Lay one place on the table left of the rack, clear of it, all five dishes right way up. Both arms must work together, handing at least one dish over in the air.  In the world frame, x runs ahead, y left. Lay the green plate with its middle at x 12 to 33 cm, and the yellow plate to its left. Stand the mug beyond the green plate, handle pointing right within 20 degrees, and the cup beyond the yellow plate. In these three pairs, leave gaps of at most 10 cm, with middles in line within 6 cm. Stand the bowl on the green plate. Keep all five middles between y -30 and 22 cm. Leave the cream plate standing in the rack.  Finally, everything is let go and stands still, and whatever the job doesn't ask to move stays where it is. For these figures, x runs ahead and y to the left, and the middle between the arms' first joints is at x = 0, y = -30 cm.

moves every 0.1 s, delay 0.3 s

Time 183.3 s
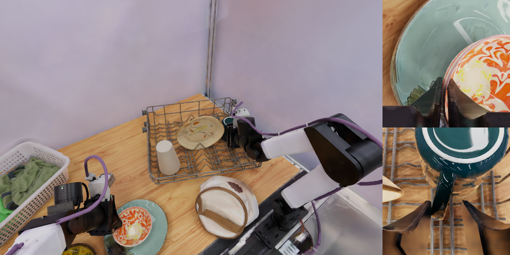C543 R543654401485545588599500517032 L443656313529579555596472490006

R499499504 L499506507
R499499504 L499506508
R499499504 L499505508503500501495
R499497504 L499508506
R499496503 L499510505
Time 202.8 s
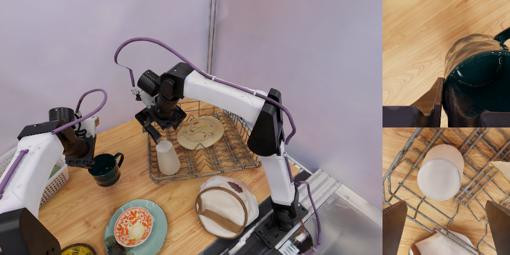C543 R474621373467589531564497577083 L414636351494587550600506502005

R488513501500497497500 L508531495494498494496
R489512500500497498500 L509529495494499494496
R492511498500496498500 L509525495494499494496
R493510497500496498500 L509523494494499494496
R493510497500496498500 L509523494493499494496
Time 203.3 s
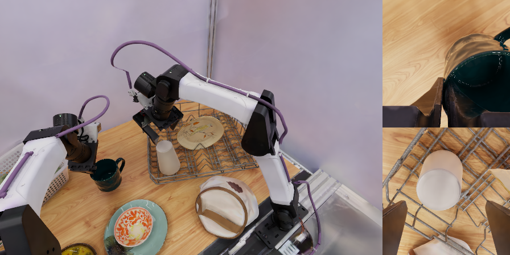C543 R472623375468590531563495577083 L414641349495588547600505502005

R493509497500497498500 L509523493493499494496
R493509497499497498500 L509523492493499494496
R493509497499497498500 L509523492493499494496
R493508497499497498500 L509522493493499494496
R495505497 L509516494495499495496
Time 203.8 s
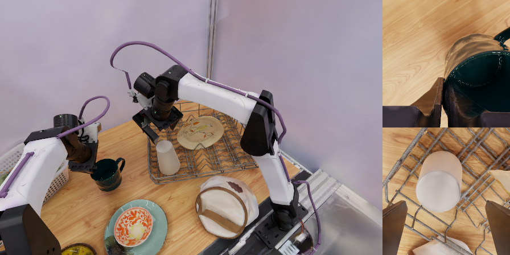C543 R472624375469590532563495577083 L414641350494588548600505502005

R497501497 L508508495497500496496
R500498498 L506500495498501497496
R501498499 L504496498
R501499499 L502495498
L500495500
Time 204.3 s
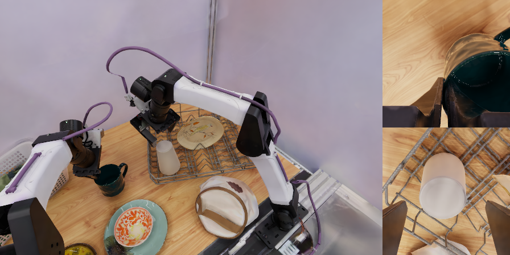C543 R470626375470590530561494579083 L416648349497590542600502504005

L499494501
L498494502
L498494503
L498494503
L498495503
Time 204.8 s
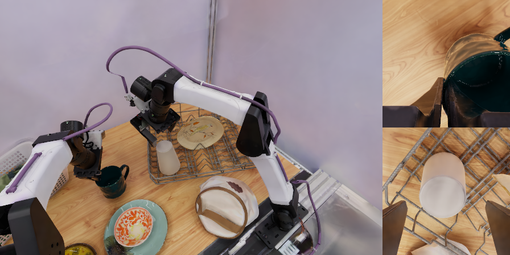C543 R470626375470590530561494579083 L417648347499591541600499503005

L498497502
L499498501
L499498501
hold
hold
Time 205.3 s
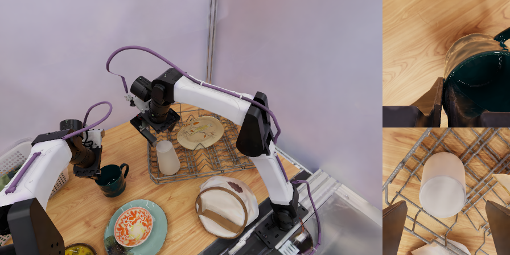C543 R470626375470590530561494579083 L417647348499591542600500503005

hold
R501502500 L500500501501502500496
R501505498 L500501501501504500496
R501506498 L500501502501505500496
R501508497 L501502502501506500496
R500506497501499503500 L502503503501507500496
R499503497501499504500 L501504503501506500496
R498500497502499504500 L501505503501507500496
R495495499503499506500 L500506504501507500496
R496494499502499506500 L500506504501506500496
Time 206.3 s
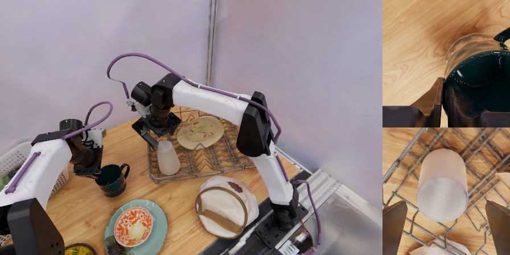C543 R472631374473592529560493579083 L417647348501591542600500498005

R498497497502499505500 L500507504501507500496
R497497497502499504500 L500508504501507500496
R498497497502499504500 L499508505500506500496
R497498498502499504500 L499509505500506500496
R498499498502499504500 L499510505500507500496
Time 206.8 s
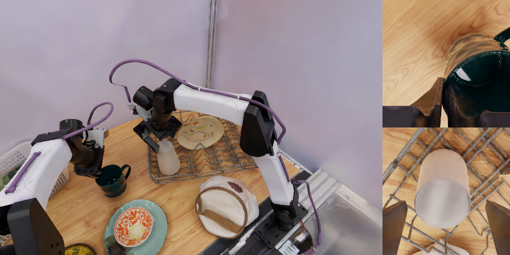C543 R472634374472592529561493579083 L418647349504590543600500491005

R498498498502499504500 L499512503499506499496
R498498498502499504500 L499514502499507499496
R498498498502499504500 L499515503499507499496
R498497498502499504500 L499514502499506499496
R498498498502499504500 L498514502499506499496
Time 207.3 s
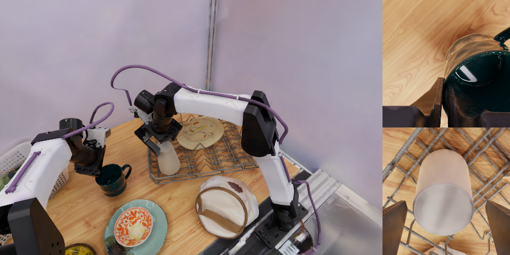C543 R472637374472592529560493579083 L418647350506590544599501484005

R498498499502499504500 L498513503499507499496
R498498498502499504500 L498513503499506499496
R498498499502499504500 L497513503499506499496
R498498499502499504500 L498514501499506498496
R498497499502499504500 L498513500498506498496
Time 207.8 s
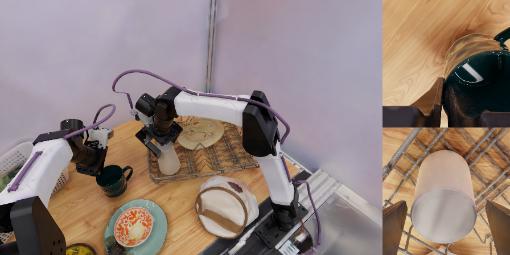C543 R472640373472592529560493579083 L419648351509589544597502476005

R498498499502499504500 L497514500498506498496
R499499499502499504500 L497514501498506499496
R499498499502499504500 L498514499498506498496
R498495499502499504500 L498516497497504498496
R497492499502499504500 L498517497497503498496
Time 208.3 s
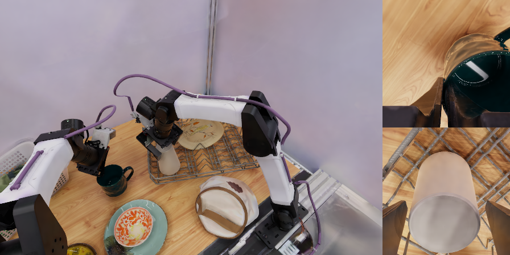C543 R472643373472592529560493579083 L419648352512589544595502470005

R497491499502499504500 L497519496497501498496
R498491499501499504500 L497521496497500498496
R499491499501499503500 L497523496497500498496
R499492499501499503500 L498525496497500498496
R499495499 L498528496497500498496
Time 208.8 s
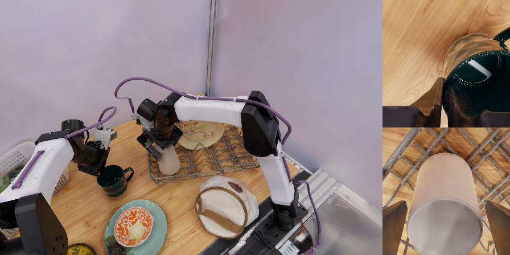C543 R472645373472591529560493579083 L419649353513589544594503466005

L498529495497500498496
R500502499 L498529495497500498496
R500503499 L498529496497500498496
R500502499 L498528496497500498496
R500502499 L498528496497500498496
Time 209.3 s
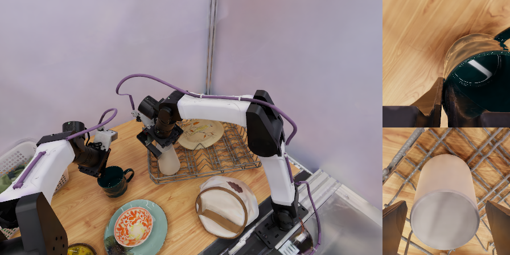C543 R472642373468590530560494580083 L419651353513589544594503465005

L498529495497500498496
L498530494496500497496
L498532494496500498496
R500500500 L500500500500500500496
hold
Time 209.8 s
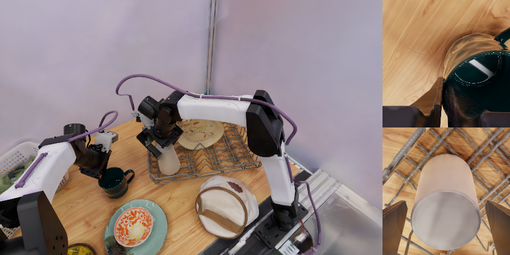C543 R472642373468590530560494580083 L419653353514588545594503466005

hold
hold
R500500500500500500460 L499501500500500500526
R500500500500500500460 L499501500500500500526
R500500500500500500460 L499501499500500500523
R500500500500500500460 L501504497
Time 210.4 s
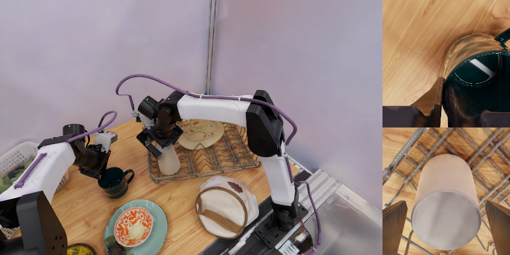C543 R472642373468590530560494580077 L418653353514588545594503466006

R500500500500500500460 L501505497
R500500500500500500460 L501505497
L501505497
R500495500 L501500497
R499490500 L501494497
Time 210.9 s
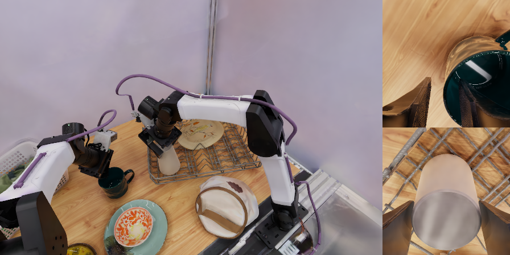C543 R472642373468590530560494580066 L418652354514588546594503466030

R498480500 L501483497
R497470500 L501472497
R497459500 L501459497
R501456498 L501453496
R510453489497503501490 L506453488500497492516
R518453481494504503490 L511454481501494486516
R519461476489506507490 L514465476502492479512
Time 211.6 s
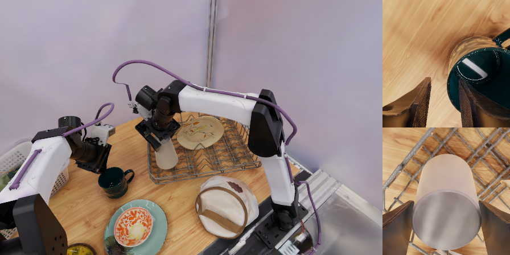C543 R470630373465588532560495580066 L418644355513587548594505466030

R515458475487508514490 L512466478504489476500
R504457480485510520490 L511470481506488473500
R496460485484511522490 L512476486506488472500
R491472490482511521490 L512479492507488471500
R486482495480511520490 L512479496508488471500
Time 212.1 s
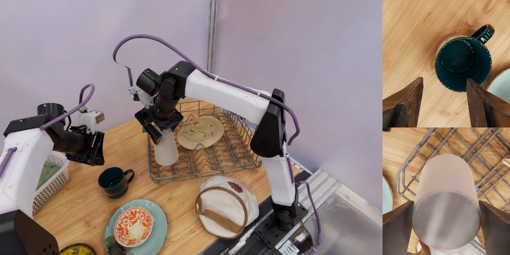C543 R473616367461588526562505579066 L421628351523581555595493471046

R481483496480510520490 L510477497509489471500
R479480496480510522490 L509474498510489472500
R478476497480510523490 L508471499510490472500
R478476498480509524490 L507471499510490471500
R478475500480509524490 L506470499509491471500
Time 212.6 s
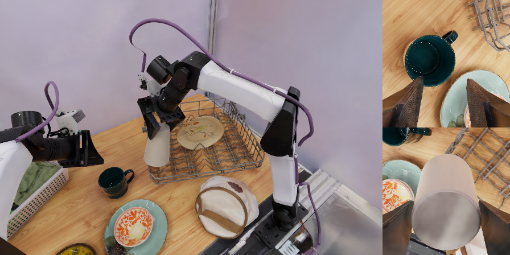C543 R471609363446583513566532567066 L424622347538567564592464482046

R478474500480508524490 L505470497509491470500
R479474501480508525490 L503468497509491471500
R480474501480507525490 L502467496508492470500
R481475502479507525490 L500464495508493471500
R481473504480506525490 L498463495508493471500
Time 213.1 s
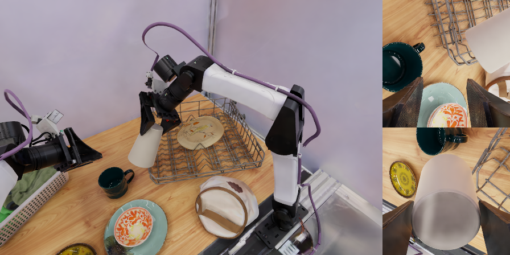C543 R465608362432573502564559549066 L427614344548546575578438489046

R481474504480505525490 L497463492507494470500
R483474505480505525490 L496462491507494470500
R485474504480504525490 L495460489507495471500
R487472504481503524490 L494462489506496473500
R489470504486502521490 L494467491505497479500
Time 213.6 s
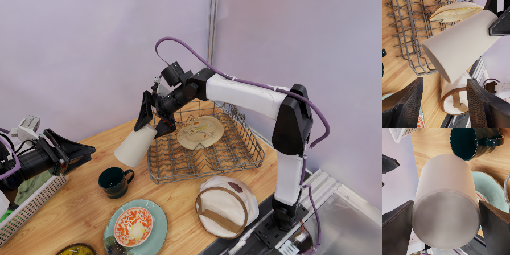C543 R460608362419558492554580526066 L427605341551524583554416490046

R489469502485502521490 L494472493504498483500
R489470500484501521490 L494477494503497485500
R492475500487501518490 L495484495502498489500
R493475500488501516490 L495490497501498492500
R492474500490500516490 L495494500501498496500
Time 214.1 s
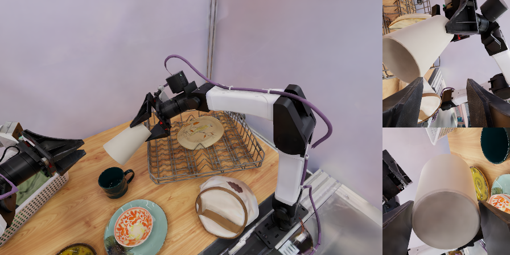C543 R455608362410541487541591504066 L426594337552505585530405487046

R492478499490500515490 L494498500500497497500
R493482498490500513490 L494501501499497498500
R492485498490500512490 L494502501499497498500
R492488497490499511490 L494501501499497499500
R493491497492499509490 L495501501
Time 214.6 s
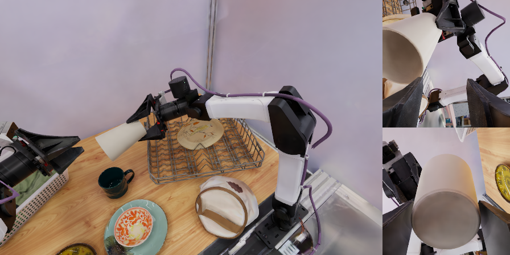C543 R452605362405526484528595489066 L427590336552500585523404486046

R495495497495498507490 L496501502
R496498499497498505490 L498501501
R498499500498498503490 L498501501
R498501500498499502490 L499501501
R498502500
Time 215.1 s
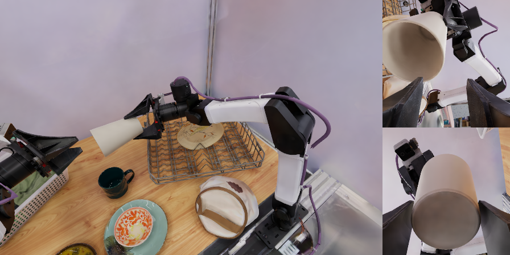C543 R451601361403517484520596480066 L426591336551500586522404486046

R498502500
R499502500
hold
hold
hold
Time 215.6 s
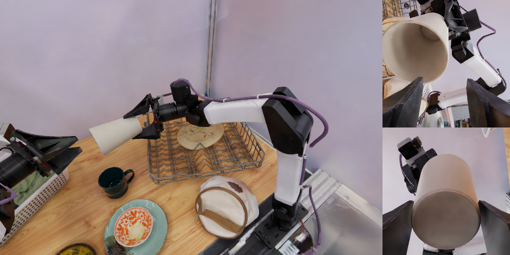C543 R450601362403515483518596479066 L425591336550500587523404487046

hold
hold
L507502510
L514503519
L521503525
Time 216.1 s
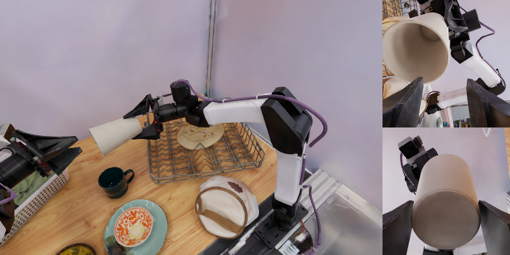C543 R450601361403514483518596479066 L425591336550500587522403487046

L524504527500501501500
L518504526
L511504524
L508502522
L507501519
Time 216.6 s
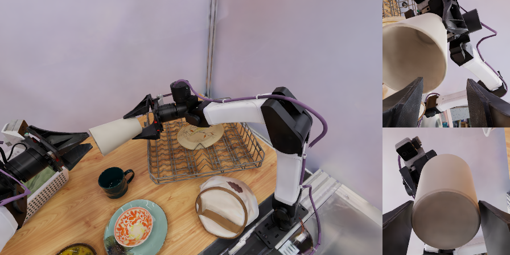C543 R450601361403514483518596479066 L431591340551500586522403488046

L508500517
L506500515
L506500515
L506500515
L506500514
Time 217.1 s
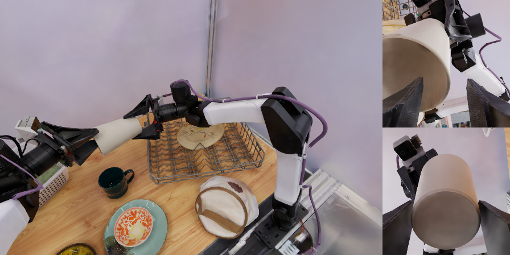C543 R450601361403514483518596479066 L435592345549501587522403489046

L505500513
L504500512
L503500511501501502482
L503500510501501502482
L502500509501501502487
